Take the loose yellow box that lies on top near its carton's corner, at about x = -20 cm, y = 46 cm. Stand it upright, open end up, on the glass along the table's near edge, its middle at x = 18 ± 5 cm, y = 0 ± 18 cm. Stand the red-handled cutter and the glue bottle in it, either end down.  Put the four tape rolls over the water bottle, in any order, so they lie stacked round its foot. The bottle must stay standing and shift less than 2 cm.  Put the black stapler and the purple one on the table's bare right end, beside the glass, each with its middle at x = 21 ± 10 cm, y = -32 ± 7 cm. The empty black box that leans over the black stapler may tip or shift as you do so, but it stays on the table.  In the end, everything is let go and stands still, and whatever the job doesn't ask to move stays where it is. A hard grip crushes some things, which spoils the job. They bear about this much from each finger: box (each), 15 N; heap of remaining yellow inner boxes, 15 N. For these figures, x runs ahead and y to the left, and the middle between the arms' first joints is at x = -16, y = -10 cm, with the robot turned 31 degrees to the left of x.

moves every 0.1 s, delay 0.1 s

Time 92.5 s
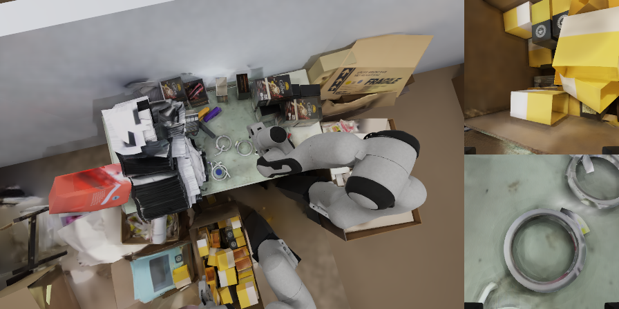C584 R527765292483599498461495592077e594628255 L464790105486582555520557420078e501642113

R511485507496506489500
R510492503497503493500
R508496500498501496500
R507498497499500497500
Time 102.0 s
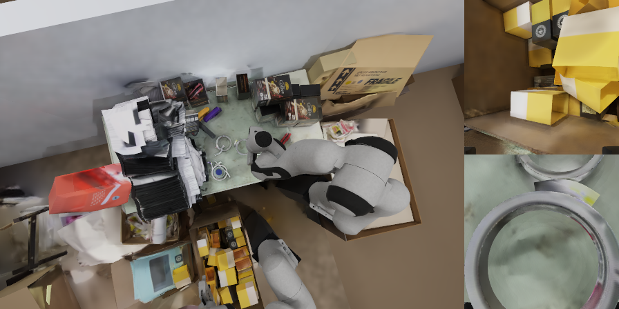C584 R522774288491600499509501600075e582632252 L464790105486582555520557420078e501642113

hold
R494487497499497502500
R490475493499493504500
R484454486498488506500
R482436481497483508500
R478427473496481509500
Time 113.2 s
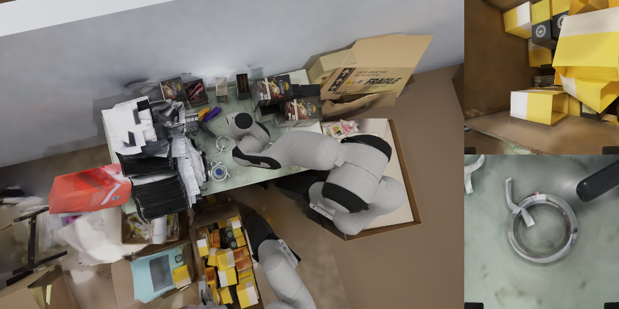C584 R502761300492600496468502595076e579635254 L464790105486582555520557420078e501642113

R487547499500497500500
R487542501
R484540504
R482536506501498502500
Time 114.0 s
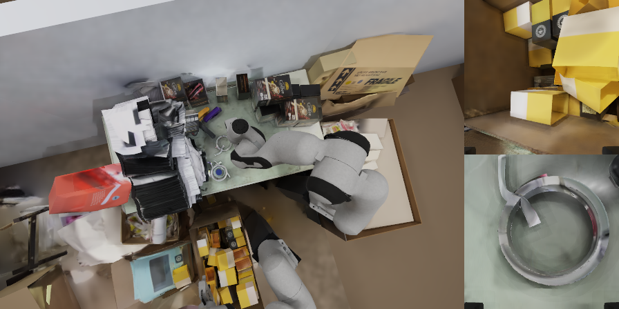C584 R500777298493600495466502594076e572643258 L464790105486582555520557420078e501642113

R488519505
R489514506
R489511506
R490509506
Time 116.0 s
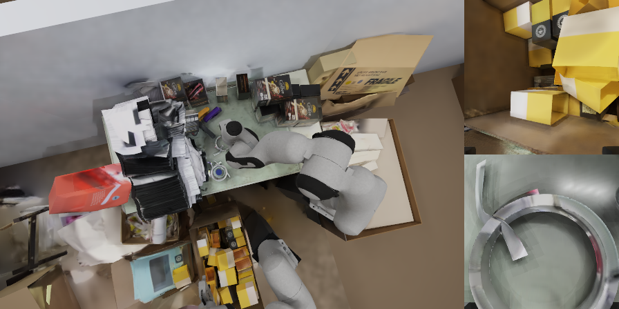C584 R492782298491600496465501594072e567649260 L464790105486582555520557420078e501642113

R499499497
R499500498
hold
hold
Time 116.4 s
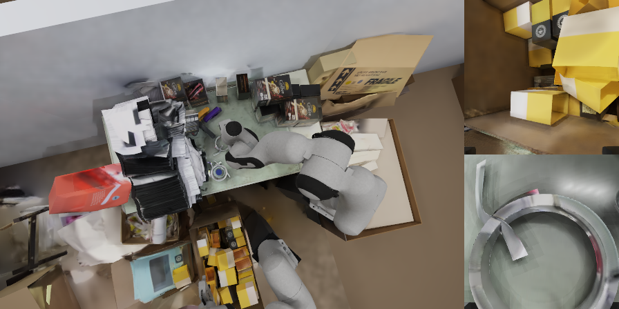C584 R492782298491600496465500594072e567650260 L464790105486582555520557420078e501642113

hold
hold
hold
hold
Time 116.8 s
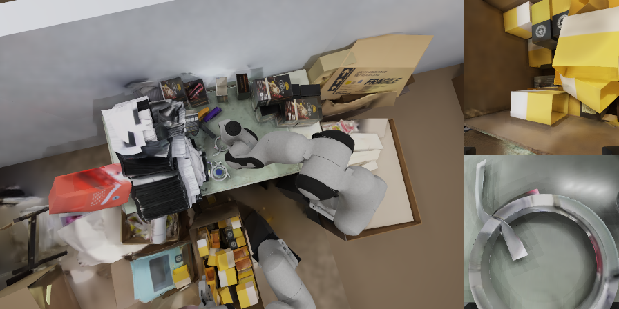C584 R492782297492600495466501594072e567650260 L464790105486582555520557420078e501642113

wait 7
R505497497
R509495495
R512490493
R514485491
R517475490
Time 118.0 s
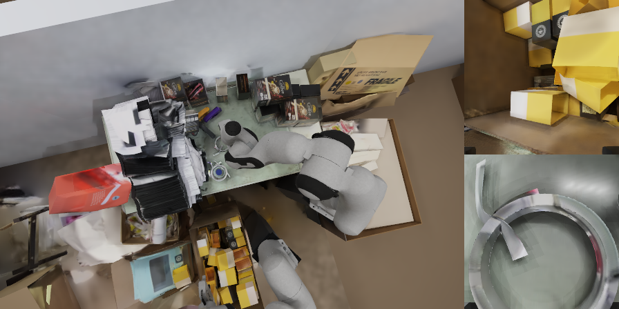C584 R492782297492600495465502594072e567649259 L464790105486582555520557420078e501642113

R517465490
R515467492
R514473493
R513481494
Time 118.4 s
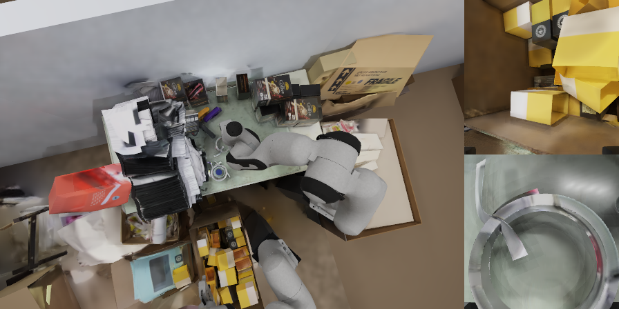C584 R493776295492600495465502594072e569645258 L464790105486582555520557420078e501642113

R512488495
R511491496
R510492497
R508492498
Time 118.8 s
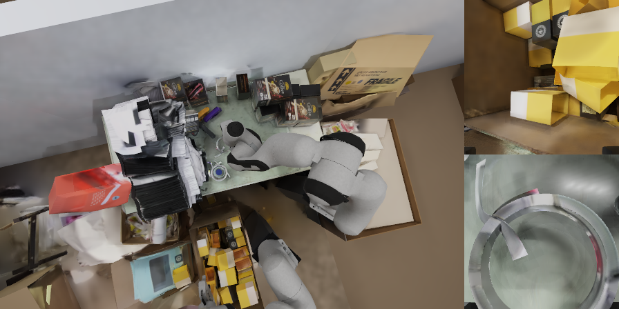C584 R495775294493600495465502594072e571643257 L464790105486582555520557420078e501642113

R505493499
R503495499
R501498499
hold
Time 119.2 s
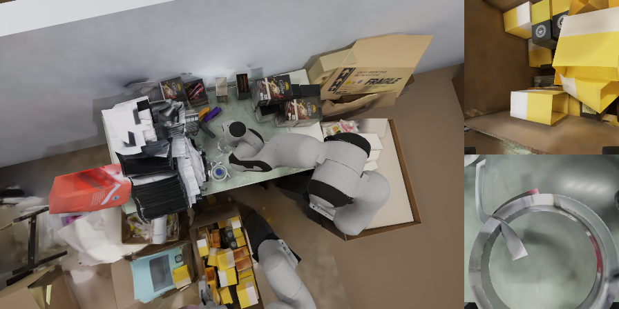C584 R497773294492600495465502594072e573641256 L464790105486582555520557420078e501642113

R498502500
R498502501
R498502502
R498502502
R498502501
R497502501
R497502501
R498502501
R498502501
R498503501
R498503501
R498503501
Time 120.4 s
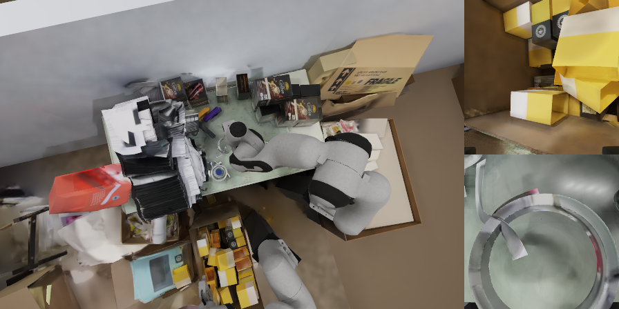C584 R497773294492600495465502594072e573641256 L464790105486582555520557420078e501642113

R498502501
R498501501
R498500501
hold
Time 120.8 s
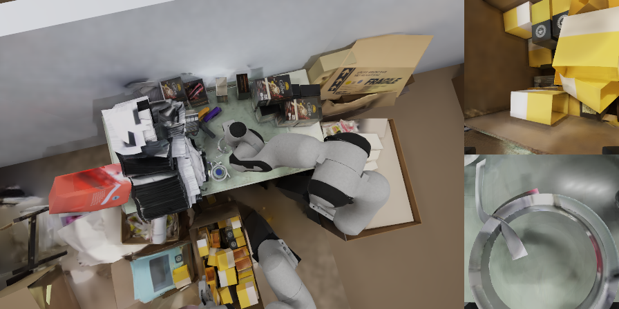C584 R497773294492600495466502594072e572642256 L464790105486582555520557420078e501642113

hold
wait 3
R499489493499499501500
R498478488499498503500
R497459479497498505500
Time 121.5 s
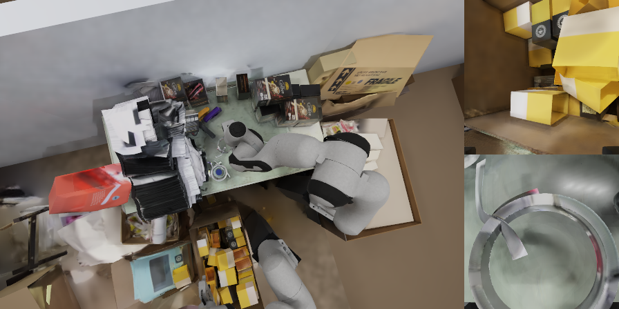C584 R495773293491599495465502594072e573640256 L464790105486582555520557420078e501642113

R498442472497497507500
R502430466496496508500
R508424461496495508500
R510427455496495508500
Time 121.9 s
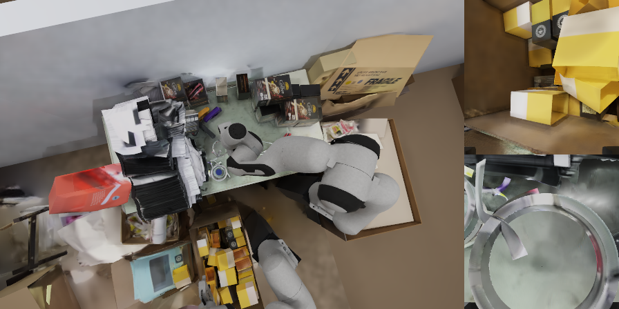C584 R489758286481598491463501593072e579634252 L464790105486582555520557420078e501642113

R512432450496495508500
R513453448496495507500
R513472452497495505500
R514487460498496503500
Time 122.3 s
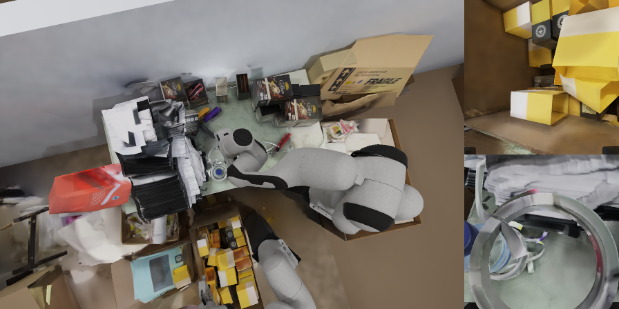C584 R487741271472595486459502591072e588627244 L464790105486582555520557420078e501642113

R513495469499497502500
R512498480
R511499484501499502500
R510499487
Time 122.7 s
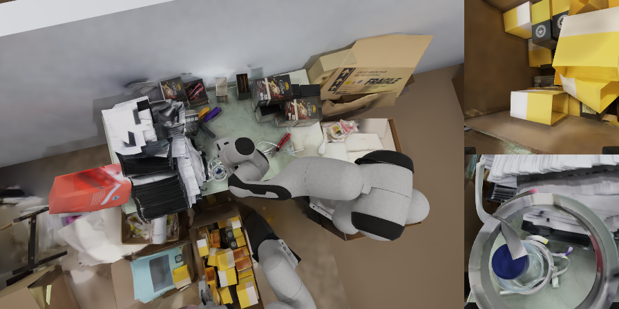C584 R487741263471594483458504590072e589625241 L464790105486582555520557420078e501642113

R509499487501499502500
R509499487
R509499488501498502500
R509499488
